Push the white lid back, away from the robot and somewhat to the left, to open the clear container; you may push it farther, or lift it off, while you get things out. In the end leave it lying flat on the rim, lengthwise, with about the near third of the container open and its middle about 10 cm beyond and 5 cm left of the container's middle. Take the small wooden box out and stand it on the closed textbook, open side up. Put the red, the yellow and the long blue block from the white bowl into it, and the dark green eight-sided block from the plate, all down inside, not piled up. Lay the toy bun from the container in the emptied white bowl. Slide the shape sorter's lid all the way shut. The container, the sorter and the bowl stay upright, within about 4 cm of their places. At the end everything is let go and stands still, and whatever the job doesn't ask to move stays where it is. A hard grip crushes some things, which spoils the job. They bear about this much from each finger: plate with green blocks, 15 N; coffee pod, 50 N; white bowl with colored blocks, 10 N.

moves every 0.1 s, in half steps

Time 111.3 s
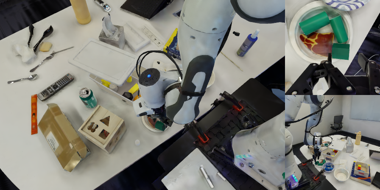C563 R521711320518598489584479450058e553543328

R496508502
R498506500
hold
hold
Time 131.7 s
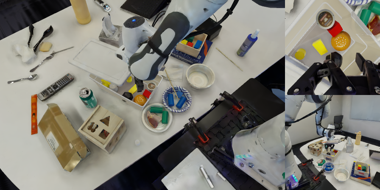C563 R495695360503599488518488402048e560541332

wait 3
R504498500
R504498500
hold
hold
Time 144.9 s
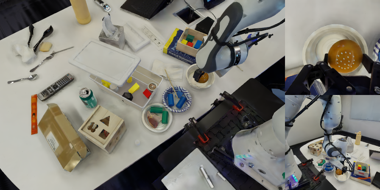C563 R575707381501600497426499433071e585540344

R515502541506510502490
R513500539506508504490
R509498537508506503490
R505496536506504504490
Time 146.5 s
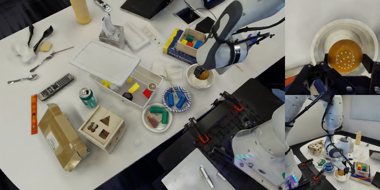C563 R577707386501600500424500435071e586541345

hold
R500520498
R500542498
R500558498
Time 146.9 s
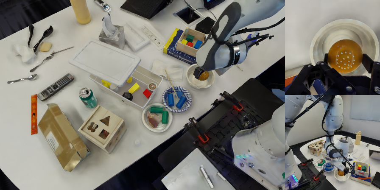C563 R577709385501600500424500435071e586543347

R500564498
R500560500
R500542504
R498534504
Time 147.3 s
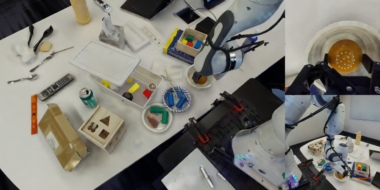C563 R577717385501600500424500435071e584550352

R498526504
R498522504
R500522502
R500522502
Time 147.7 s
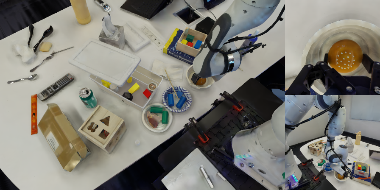C563 R577720385501600500424500435071e584552353

R500522502
R500522500
R500516500
R500510500
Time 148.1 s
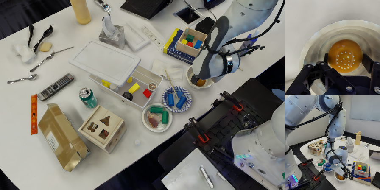C563 R577723385501600500424500435071e584555355

R500504502
hold
hold
hold
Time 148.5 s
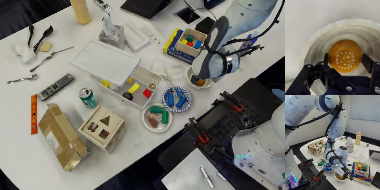C563 R577723385501600500424500435071e584556355

hold
hold
R500500498500502500514
R500500498500502500506
R500500498500502500506
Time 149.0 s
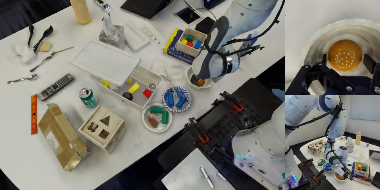C563 R577723385501600500424500435076e584556355

hold
hold
hold
hold
hold
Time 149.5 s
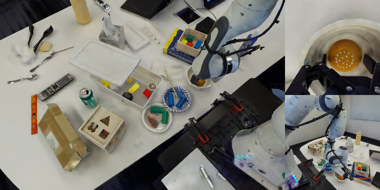C563 R577723385501600500424500436076e584556355

hold
hold
R500452498
R500406498
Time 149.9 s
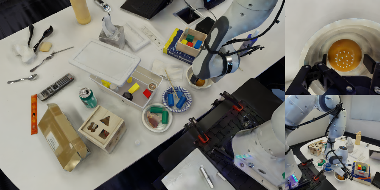C563 R577722386500600501423501436076e584554354

R496360496498500502500
R493326490
R497358484494500502500
R480358473488506507500
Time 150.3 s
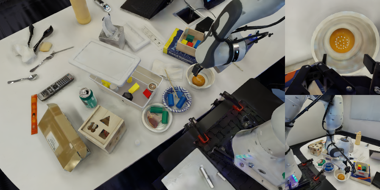C563 R575704388499600501423500436076e587540344

R466362466485510511500
R435370462477516520500
R415376464474520526500
R409404464472520528500
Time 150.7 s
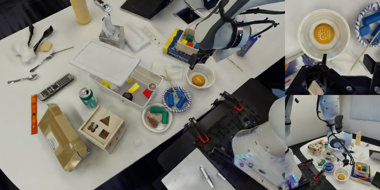C563 R564688385488599492417485446076e594528333

R412430468472518528500
R428456477478514524500
R425474481478514524500
R417484484476514528500
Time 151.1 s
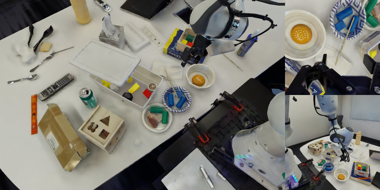C563 R552681381474595483414469459076e596526330

R425490487478512524500
R417494490478512528500
R411498490476514530500
R421498491478512528500
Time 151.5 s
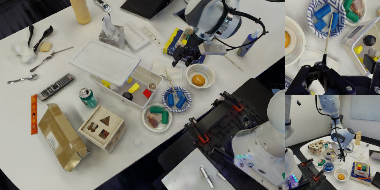C563 R542680379463590477415458469076e597528333

R415498492478514528500
R409498492476516530500
R417496492480512527500
R413496492478512530500
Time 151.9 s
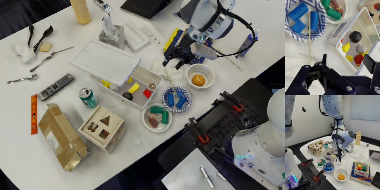C563 R529680376449582472419444485076e599532338

R407496490476516532500
R419496494480514529500
R413496492480514531500
R407496490478516532500
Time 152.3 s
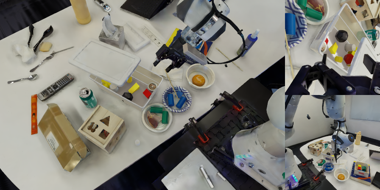C563 R518680375437572470425434499076e601538344

R417494492480514529500
R413494492480516531500
R407494492478518534500
R419494494480514529500
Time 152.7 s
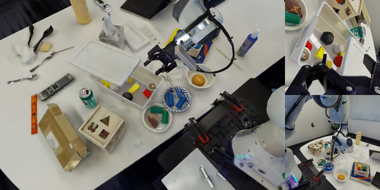C563 R506680373426560470434426513076e603544350

R413502494482514529500
R409510494482514529500
R405514493482516529500
R407530494486512525500
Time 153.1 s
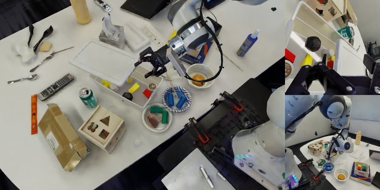C563 R494680371417548471445421526076e604554356

R418542498489510519500
R428548501495508512500
R440546502497506508500
R450544501
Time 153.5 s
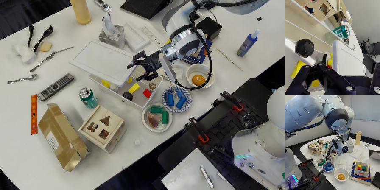C563 R486685370413541472451419532076e603564361

R458540503
R466536504
R472534502
R478532500
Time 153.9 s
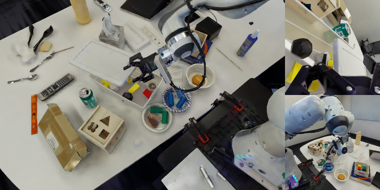C563 R481688371412539473453418534076e601570363

R480534499
R482534499
R484534499504496500500
R488530497504496498500
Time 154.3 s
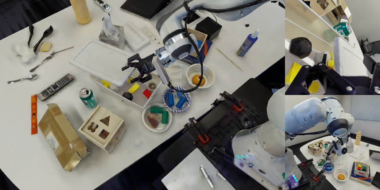C563 R479690371412539473454418534076e600573364

R492526497506496498500
R494522494506496498500
R496520494506496498500
R498520494504496498500
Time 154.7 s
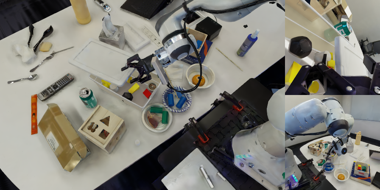C563 R478691372412539473454418534076e599573364

R498518494
R498516494
R496510496
R498504498
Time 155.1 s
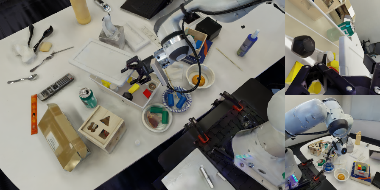C563 R478694371413541472452418532076e597574364

hold
hold
R502496500
R502496500
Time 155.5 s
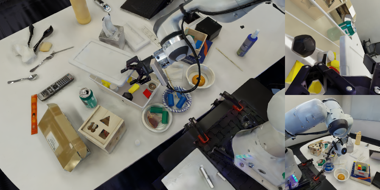C563 R478694371413541473452418531076e596574364

R500494498
R502494498
R502496500
R502496500
